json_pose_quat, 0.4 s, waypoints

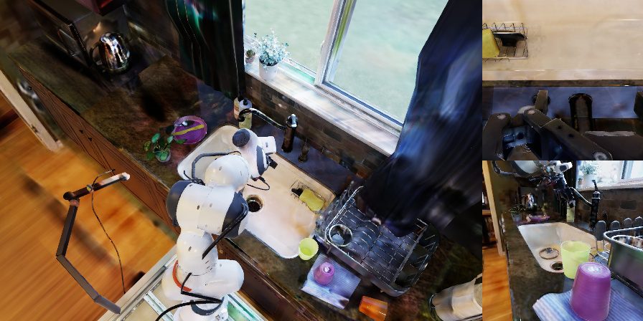R 566 202 148, 44 -3 -90, 1 100 -2, 87. Camera -128 -277 1429, 40 36 -84, 67 -74 0
{"arm": {"position": [0.566, 0.202, 0.148], "rotation": [0.228, 0.004, 0.973, -0.013], "gripper": 0.087}}

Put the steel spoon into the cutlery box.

{"arm": {"position": [0.569, 0.406, 0.146], "rotation": [0.241, 0.038, 0.970, -0.004]}}
